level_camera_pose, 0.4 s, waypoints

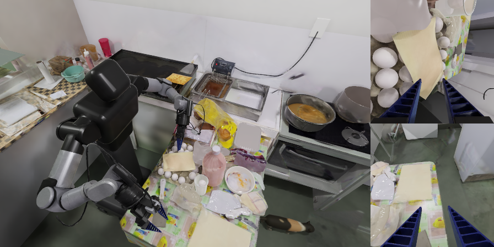R -90 857 241, 70 61 -37, -46 0 -89, 51. L -37 999 728, -7 68 -73, -17 -73 -66, 43. Camera 1108, 0 72 69, 100 0 0
R477714310570561463454500411051 L491750432493568427483427434043

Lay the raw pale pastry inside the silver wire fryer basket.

R477714310570561463454500411050 L494752438494567426495426433044
